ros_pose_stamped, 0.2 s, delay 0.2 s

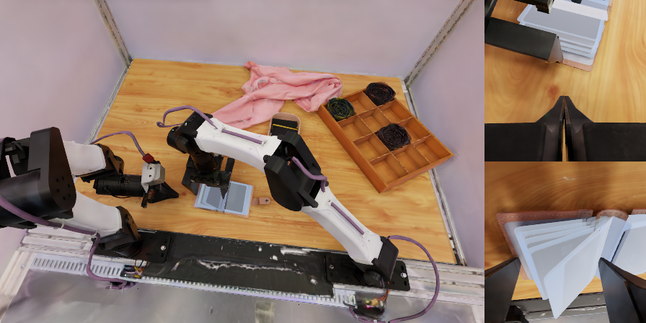R 176 126 16, -2 -8 -100, -6 -100 8, 82. L 149 221 35, 20 -88 -42, -97 -22 0, 0. Camera -116 -3 714, 50 5 -86, 11 -99 0
right_pose: {position: {x: 0.1757, y: 0.1261, z: 0.0165}, orientation: {x: 0.999, y: -0.031, z: -0.008, w: 0.039}}
right_gripper: {position: 0.0819}
left_pose: {position: {x: 0.1486, y: 0.2206, z: 0.0353}, orientation: {x: 0.661, y: -0.525, z: 0.419, w: 0.335}}
left_gripper: {position: 0.0000}

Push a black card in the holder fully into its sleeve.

right_pose: {position: {x: 0.1790, y: 0.1207, z: 0.0441}, orientation: {x: 0.998, y: -0.026, z: -0.002, w: -0.052}}
right_gripper: {position: 0.0693}
left_pose: {position: {x: 0.1487, y: 0.2204, z: 0.0354}, orientation: {x: 0.661, y: -0.524, z: 0.419, w: 0.335}}
